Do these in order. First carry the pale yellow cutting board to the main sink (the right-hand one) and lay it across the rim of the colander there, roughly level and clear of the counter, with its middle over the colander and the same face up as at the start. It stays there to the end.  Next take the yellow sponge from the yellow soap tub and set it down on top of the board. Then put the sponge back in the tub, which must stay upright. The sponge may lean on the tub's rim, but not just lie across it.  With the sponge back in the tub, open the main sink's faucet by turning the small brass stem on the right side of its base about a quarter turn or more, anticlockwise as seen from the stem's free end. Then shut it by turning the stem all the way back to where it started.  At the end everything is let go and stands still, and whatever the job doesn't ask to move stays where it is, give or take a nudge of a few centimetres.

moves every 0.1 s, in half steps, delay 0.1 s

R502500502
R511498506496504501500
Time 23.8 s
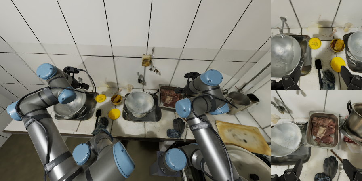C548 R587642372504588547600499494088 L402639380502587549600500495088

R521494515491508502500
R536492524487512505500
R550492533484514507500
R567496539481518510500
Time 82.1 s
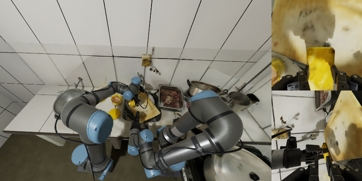C548 R507696363513524596494597476020 L497713401496600503570505429050

L472486508507498506490
L469486510507498506490
L471486510505498505490
L471488510507500506490
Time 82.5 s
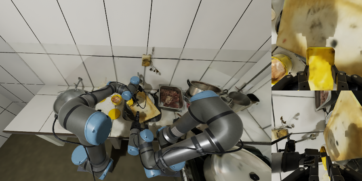C548 R507696363513524596494597476020 L492711402492599507571510430050

L471488510507500506490
L474488509505500505490
L482490506
L483492504503500503490
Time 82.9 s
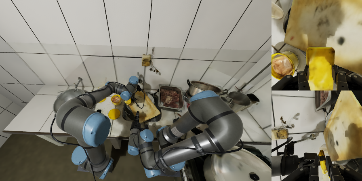C548 R507696363513524596494597476020 L487709404489599510570515430050

L484490507
L480490506505500503490
L485492505
L485492505503500505490
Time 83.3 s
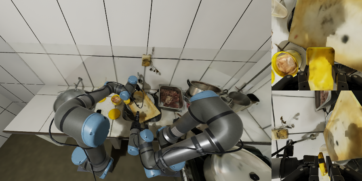C548 R507696363513524596494597476020 L484708405488599511570517431050

L487492505
L487492503503500503490
L489492504
L489494504503500503490
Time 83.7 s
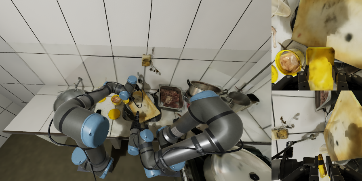C548 R507696363513524596494597476020 L482707406486598513570519431050

L491494504
L491496502
L494496501502500500490
L493494503
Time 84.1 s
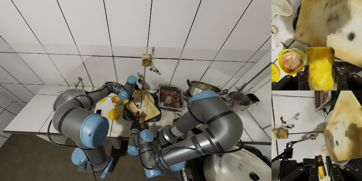C548 R507696363513524596494597476020 L480707406484598514569521431050

L493494503
L493496503502500502490
L493494503
L496496501
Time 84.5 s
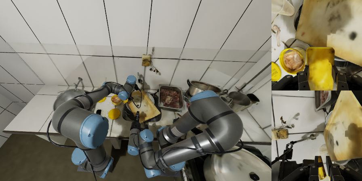C548 R507696363513524596494597476020 L479706407484598514569521431050

L496496501502500500490
L496496501
L493496503
L493496503502498500490
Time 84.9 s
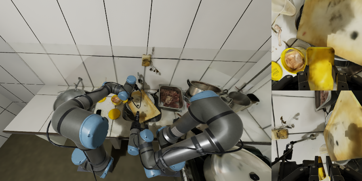C548 R507696363513524596494597476020 L478706407483597515569523431050

L493496503
L494494501503500503490
L496496501
L498496500
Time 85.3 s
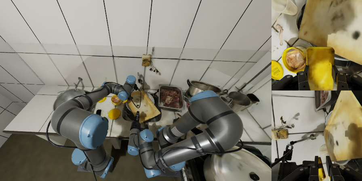C548 R507696363513524596494597476020 L477705407482597516569524432050

hold
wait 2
L488506510502500500490
L457524538507500506490
L414546570514498513490
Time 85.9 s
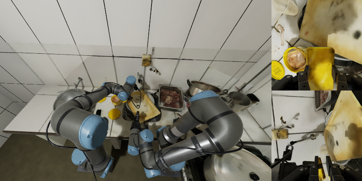C548 R507696363513524596494597476020 L477705407482597517569525432050

L378560584519498518490
L364560579520496521490
L374550561516496520490
L414534537509496514490
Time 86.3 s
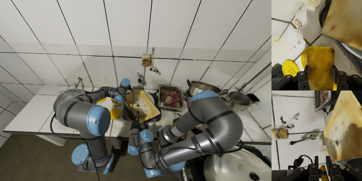C548 R507696363513524596494597476020 L455715422471591528566540437050

L458518516505500507490
L489506504
hold
hold
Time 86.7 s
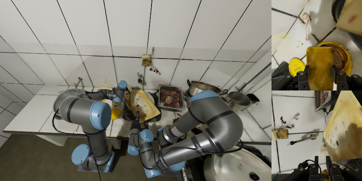C548 R507696363513524596494597476020 L447718426467589531564546439050

hold
L498510500
L498520500
L498524502
L498522502
L498520502
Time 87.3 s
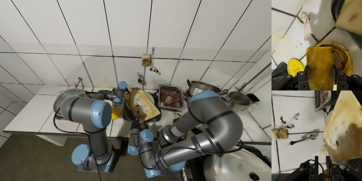C548 R507696363513524596494597476020 L447721426467589531564546439050

L500518500
L500516500
L500514500
L498514500
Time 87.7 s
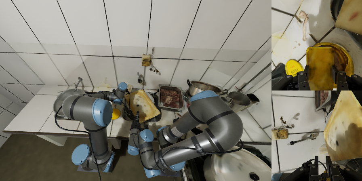C548 R507696363513524596494597476020 L447724426467589531564546439050

L498512500
L498512500
L500510500
L500510500
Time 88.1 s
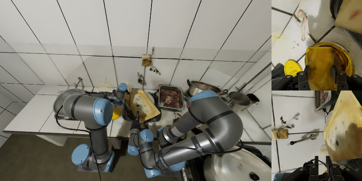C548 R507696363513524596494597476020 L446726426467589531564546439050

L500508500
L500508500
L500508500
L500508500
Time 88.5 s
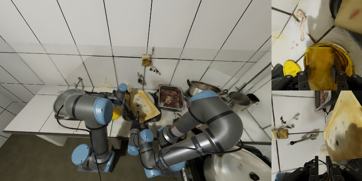C548 R507696363513524596494597476020 L446728426467589531564546439050

L500508500
L500506500
L500506500
L500506500
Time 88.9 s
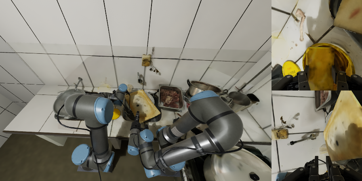C548 R507696363513524596494597476020 L446729426467589531564546439050

L498508500
L498508500
L500508500
L500506500
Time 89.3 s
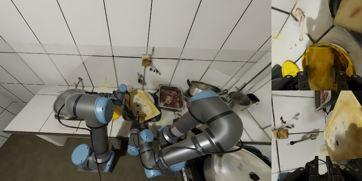C548 R507696363513524596494597476020 L446729426466589531564546439050

L500504500
hold
hold
hold
L500502500498500500517
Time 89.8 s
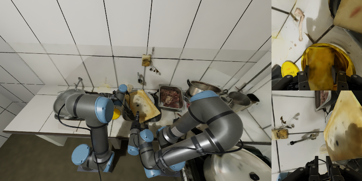C548 R507696363513524596494597476020 L446730426466589531564546439050

L500502500500500500517
L500500500500500500517
L500500500500500500513
hold
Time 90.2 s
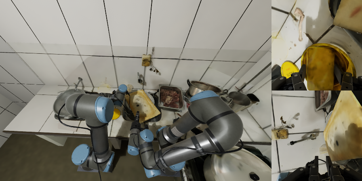C548 R507696363513524596494597476020 L446730426467589531564546439066

hold
hold
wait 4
L505486497
L510472492
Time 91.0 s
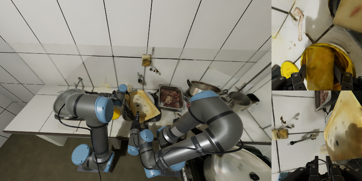C548 R507696363513524596494597476020 L446730426467589531564545438066

L517438477
L520414465
L502400451
L483404445
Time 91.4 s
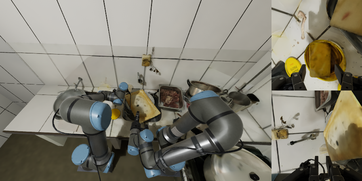C548 R507696363513524596494597476020 L449719421467589530564545438066

L468408440
L465408442
L477444462
L491478484
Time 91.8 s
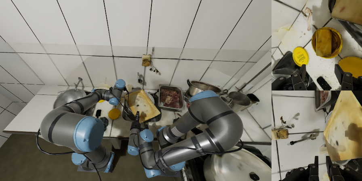C548 R507696363513524596494597476020 L444702411467589531564545438066

L500504498
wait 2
R500498502
R498492510503498497500
R495482522508498493500
R492472535513496488500
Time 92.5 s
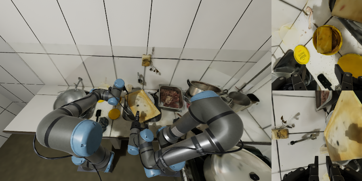C548 R507695364512523597495597477020 L443701410467589531564545438066

R492466547515496485500
R492460558516494481500
R490456565519494479500
R488454573520492476500
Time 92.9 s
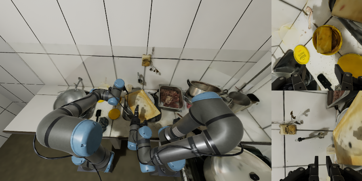C548 R505690372512514598503599486020 L444701410467589531564545438066

R487454579521492470500
R490456584522490466500
R491462588520490463500
R493470592519488461500
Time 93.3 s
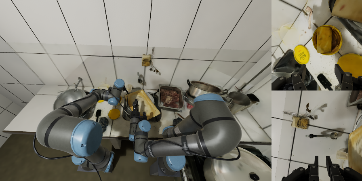C548 R503681386507499600522598499020 L444701410467589531564545438066

R496480595517490459500
R500490596514488456500
R506502595512488455500
R513512595507486457500
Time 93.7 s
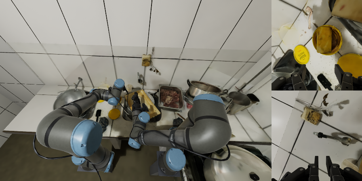C548 R503677403498487599546588512020 L444701410467589531564545438066

R519526592505488456500
R526536589503486458500
R533546585501486459500
R541554578498486463500
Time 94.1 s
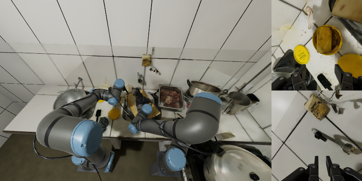C548 R506681422484486598569569521020 L444701410467589531564545438066

R547558569495488466500
R551562560494486470500
R555562551494486472500
R554562542493488476500
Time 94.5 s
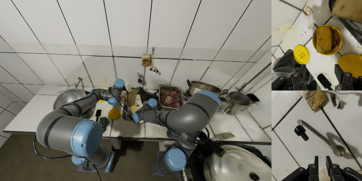C548 R514690434474492596579555526020 L444701410467589531564545438066

R554558534492490480500
R549554527493490484500
R545546520493490486500
R536538514494492489500
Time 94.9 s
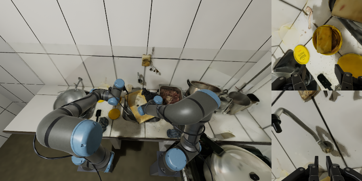C548 R524701440467500594584546530020 L444701410467589531564545438066

R527526508495494493500
R516518503
R506508501
hold
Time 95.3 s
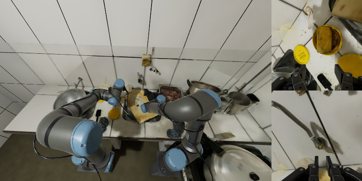C548 R529707442463505593585542532020 L444701410467589531564545438066

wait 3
L502512511495500495500
L509544533479500481500
L514578560463500463500
L517596575453498451500
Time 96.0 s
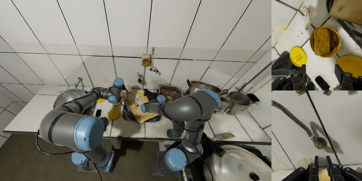C548 R529707442463505593585542532020 L445706414473593523567536435066

L512586570457496452500
L508556551471494465500
L501524523487496483500
L501504506
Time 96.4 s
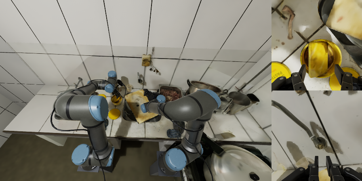C548 R529707442463505593585542532020 L447719424498600500574501432066

hold
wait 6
L499512504
L499522506500498500500
L499530506
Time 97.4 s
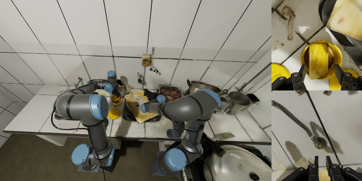C548 R529707442463505593585542532020 L447720425500600499574500433066

L500524502
L500522500
L500522498
L501524496
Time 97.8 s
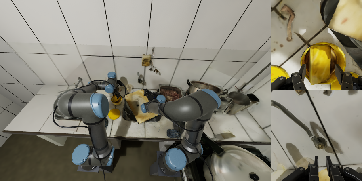C548 R529707442463505593585542532020 L446724426500600500575500433066

L501522496
L500520498
L500518498
L500518498
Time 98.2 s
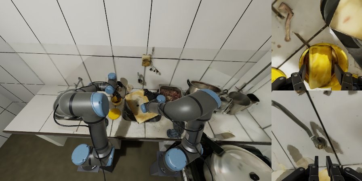C548 R529707442463505593585542532020 L446727426500600500575500433066

L501516496
L500516498
L500514498
L500514498
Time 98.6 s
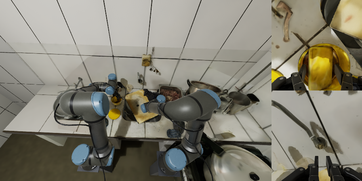C548 R529707442463505593585542532020 L446729426500600500575500433066

L501512496
L501512496
L501510496
L500510498
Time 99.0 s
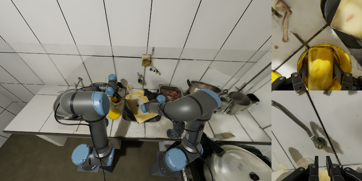C548 R529707442463505593585542532020 L446731426500600500575500433066

L500510498
L500512498
L500510498
L500510498
